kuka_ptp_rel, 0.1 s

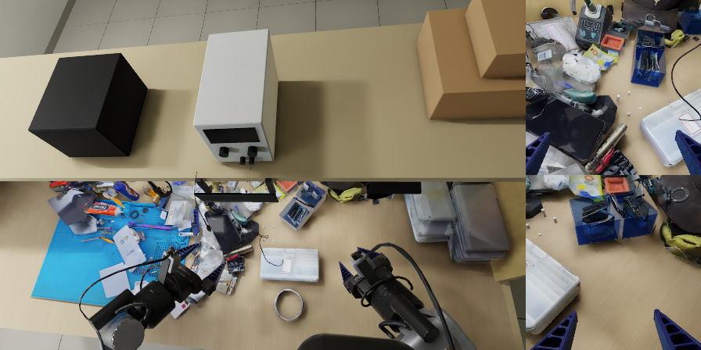R joints 4 -30 27 -143 -16 62 -89, 331 -62 140, 66 49 -57, 63 -77 7, 63. L joints 26 30 39 -127 92 65 132, 310 324 204, 75 -48 -46, -48 -87 12, 103. Camera 164 13 1068, 40 18 -90, 7 -98 -17

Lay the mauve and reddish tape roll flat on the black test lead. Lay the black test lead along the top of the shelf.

R: PTP_REL {A1 -1.61, A2 0.35, A3 1.67, A4 0.22, A5 -0.42, A6 2.22, A7 -0.59}
R: GRIP(57.4)
L: PTP_REL {A1 0.05, A2 -0.31, A3 -0.52, A4 -0.28, A5 0.50, A6 0.09, A7 0.25}
